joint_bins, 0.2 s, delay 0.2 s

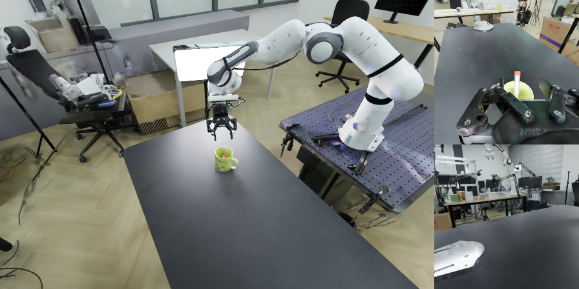R joints -44 57 -2 -76 58 91 41, 595 -287 166, 36 84 -41, 92 -39 1, 73. Camera 979 299 796, -37 -62 -69, -86 51 0

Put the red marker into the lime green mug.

127 125 128 128 127 127 130 255
